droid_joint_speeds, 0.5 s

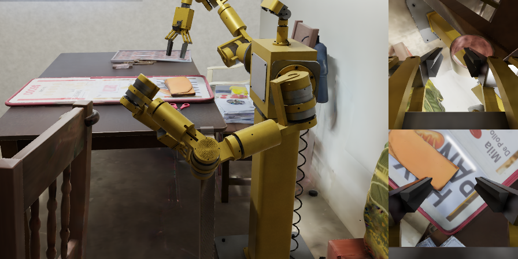R joints 68 47 -24 -80 129 106 7, 342 -386 140, 24 19 -95, 70 -71 3, 73. L joints 15 60 -47 -66 -117 120 -57, 295 269 -78, -62 -46 -63, 2 -82 57, 39. Camera 467 1715 542, -10 -93 -34, -99 10 0

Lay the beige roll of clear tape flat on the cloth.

[0.00, 0.00, 0.00, 0.00, 0.00, 0.00, 0.00, 0.18, 0.11, -0.01, 0.00, -0.17, 0.00, -0.11, -0.06, 0.60]
